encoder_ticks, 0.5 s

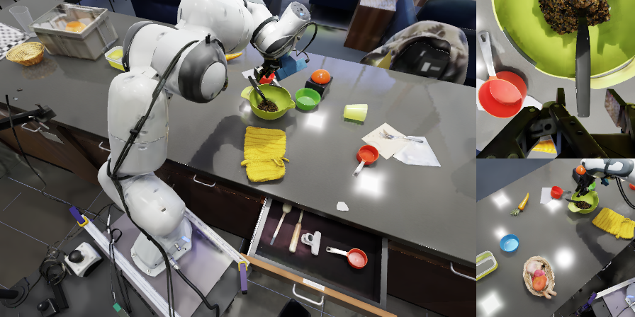R joints 2 23 1 -97 27 124 -87, 684 107 157, 10 38 -92, -96 27 1, 47. Camera -36 -342 796, 43 35 -83, 63 -78 0
2066,2309,2058,941,2355,3460,1060,47

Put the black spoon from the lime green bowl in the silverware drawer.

2074,2312,2065,952,2373,3440,1012,48
